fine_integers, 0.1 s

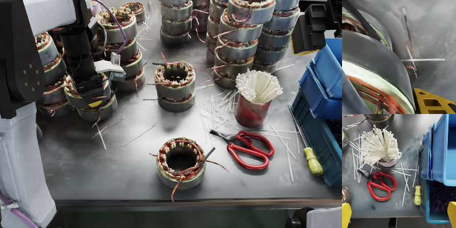R 266 -277 306, 46 0 -89, -1 -100 0, 93. L 372 218 95, -12 -1 -99, -86 -49 11, 29. Camera -93 -2 539, 67 1 -74, -1 -100 -2
26621,-27653,30628,30496,-156,7499,9300,37191,21788,9535,26513,-15460,-1599,2897

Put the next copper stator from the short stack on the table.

26617,-27648,30633,30498,-151,7500,9300,39002,21776,12185,27000,-15749,-258,0
